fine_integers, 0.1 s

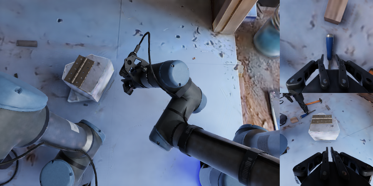R 366 90 178, 23 53 -81, 91 -41 0, 12. L 328 599 27, 0 -1 -100, -35 94 -1, 45. Camera 74 16 973, 29 2 -96, 3 -100 -1
36619,8995,17846,-22729,-14743,-7266,1161,32764,59902,2737,-5564,30911,-138,4523

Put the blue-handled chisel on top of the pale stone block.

36610,8991,17839,-22732,-14733,-7277,1210,32751,59884,2435,-5575,30913,-183,4550
